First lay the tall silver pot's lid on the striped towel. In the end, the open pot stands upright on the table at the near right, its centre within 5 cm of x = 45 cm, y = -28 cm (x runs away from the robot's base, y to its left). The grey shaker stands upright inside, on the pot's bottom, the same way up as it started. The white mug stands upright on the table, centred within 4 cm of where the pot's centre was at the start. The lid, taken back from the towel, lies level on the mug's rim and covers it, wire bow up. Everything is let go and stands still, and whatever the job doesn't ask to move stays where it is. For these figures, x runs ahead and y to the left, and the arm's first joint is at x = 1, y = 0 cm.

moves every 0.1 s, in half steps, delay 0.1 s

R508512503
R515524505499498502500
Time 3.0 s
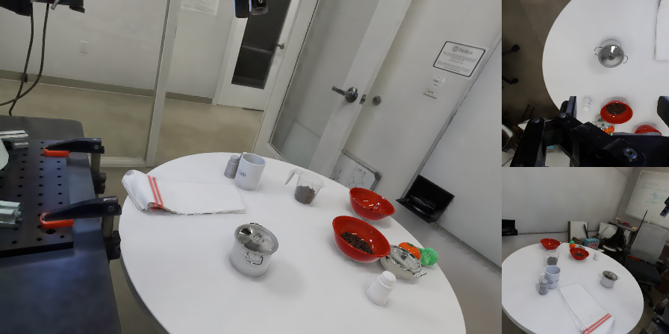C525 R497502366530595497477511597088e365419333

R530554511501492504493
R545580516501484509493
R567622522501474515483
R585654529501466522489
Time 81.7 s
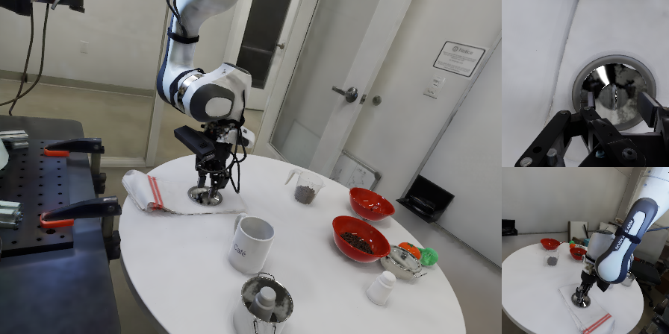C525 R496614431500600500433500575052e458452394

hold
hold
hold
R500498500500500500460
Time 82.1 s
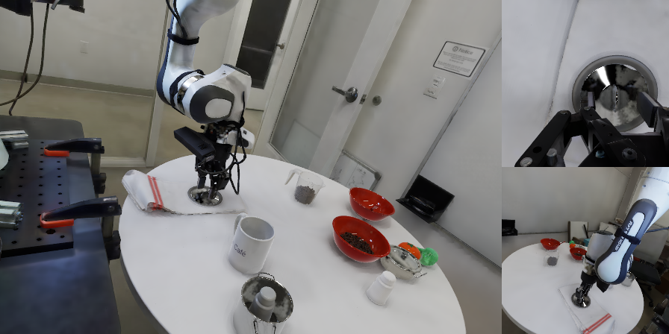C525 R496615431500600500433500575052e458452394

R498500499499500502460
R498500499499500502460
R498500499499500502461
R497500501499500502470
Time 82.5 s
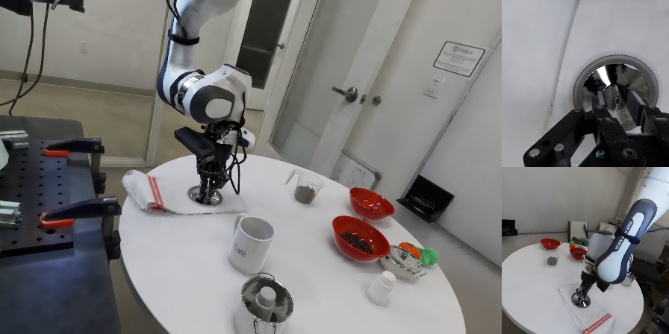C525 R497615431500600500434500575026e458452394

R497500501499500502479
R496500501499500502489
hold
hold
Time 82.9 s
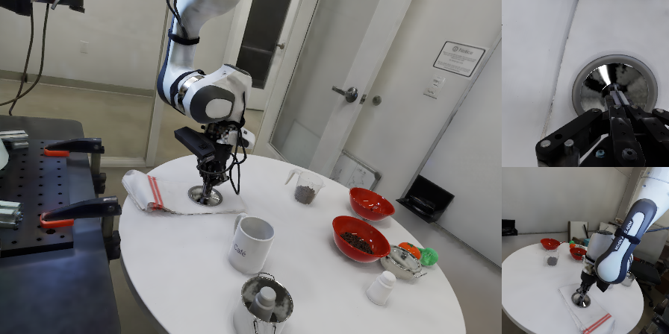C525 R497615431500600500434500575002e458452394

hold
hold
hold
hold
hold
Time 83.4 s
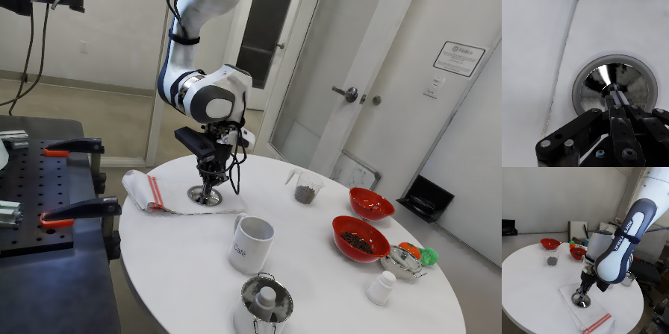C525 R496615431500600500434500575002e459452394

R492478493
R484456486
R485436484
R484416486
R488416487
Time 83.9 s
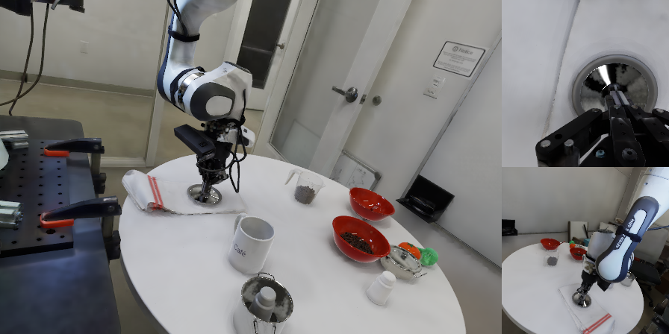C525 R496612430499600500434500575002e458450393

R487422489
R491448490
R492470493
R499492497
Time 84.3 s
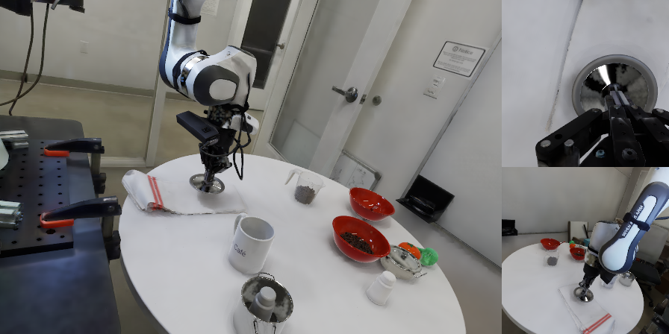C525 R496604430499600500434500575002e455443390

R505506504
R505506504
R505506504
R505504504
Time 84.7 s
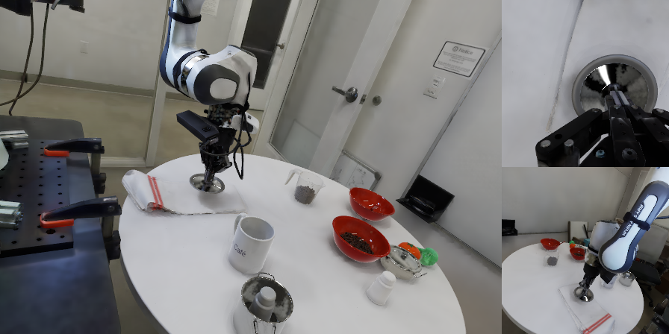C525 R496604430499600500434500575002e455443390

R505502504
R503500503
hold
hold
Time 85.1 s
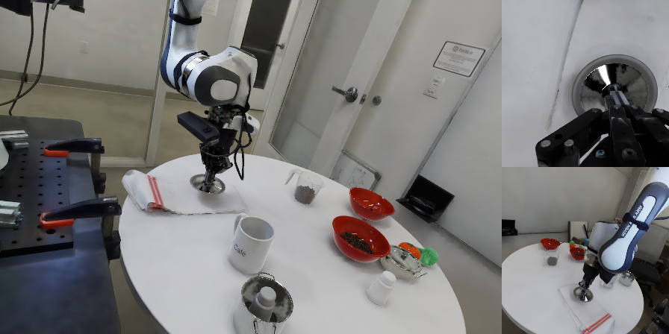C525 R496605431499600500434500575002e455444390

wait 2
R501484492
R500470483
R517440453
R533410425
R553388383
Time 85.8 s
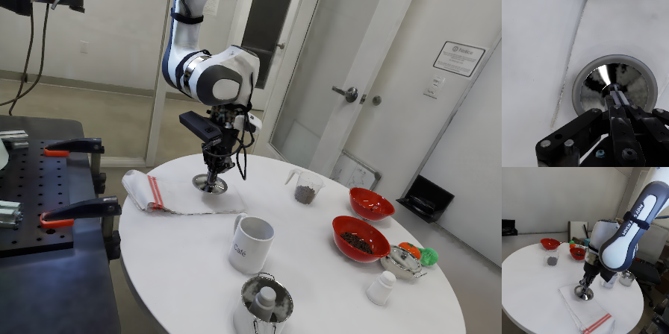C525 R499603429500600500434500575002e455442388

R565378353
R572392335
R570412330
R561442341499494502498
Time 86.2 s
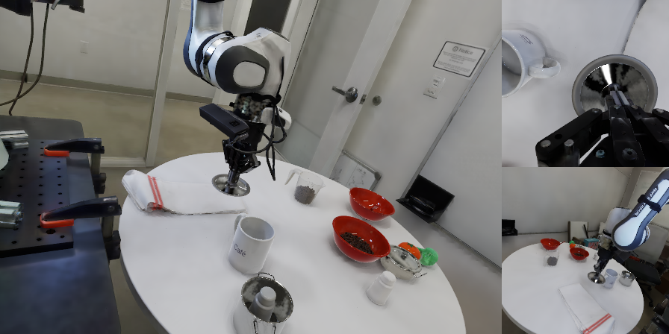C525 R512589409500600500436500577002e456433374

R556464356499494502498
R552494389501492503498
R552518415501492503498
R543530445502492501498
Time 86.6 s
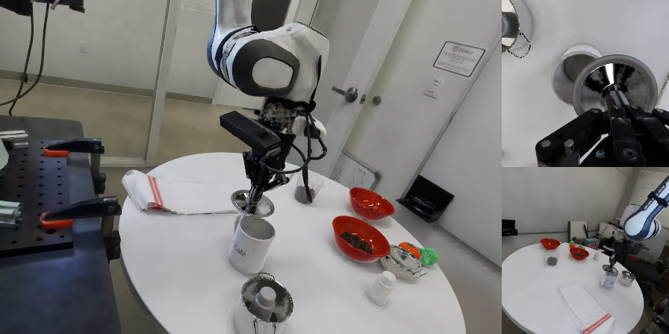C525 R523585386500600499436501577002e458430362

R534540465502494501498
R520542486502494501498
R514538497502494501498
R509532503503494499498
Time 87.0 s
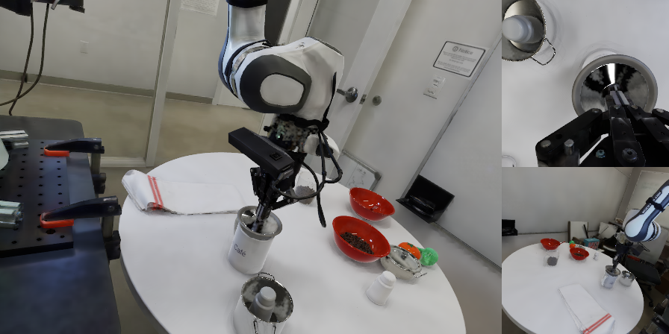C525 R528590379499600499436500576002e463433359

R509526505501494498498
R503516503501494496498
R499508502501494496498
R499502502501494496498
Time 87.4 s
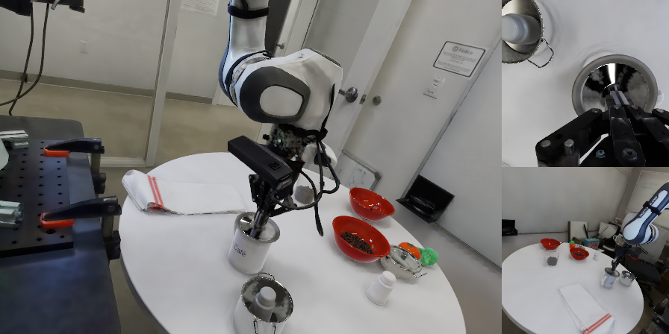C525 R528593379498600499435499576002e465436359

R499502502501496496498
R499502502501496496498
R499502502501496496498
R499502502501496496498
R499502502501496496498
hold
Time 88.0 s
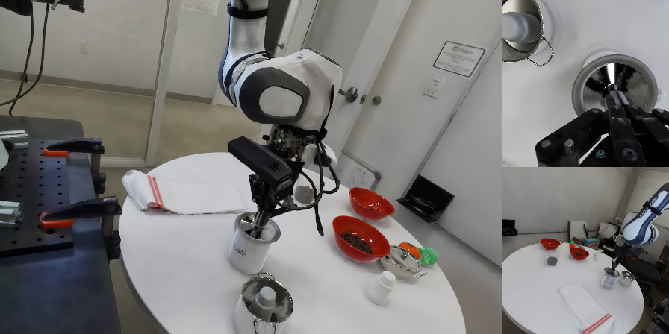C525 R528593379499600500435500576002e465436359

R496500499
R494500498500498500538
R494500498500498500538
R496500499500500500535
